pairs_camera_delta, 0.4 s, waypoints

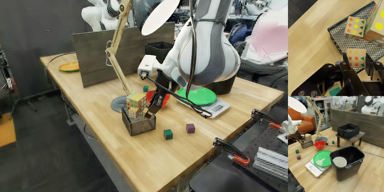R 18 58 611, -42 75 52, 17 -49 85, 30. Camera 434, -2 -87 -49

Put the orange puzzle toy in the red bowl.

position x=+15 y=-20 z=-8 rotation rx=+0.4 ry=-0.5 rz=-0.3 grip=-30
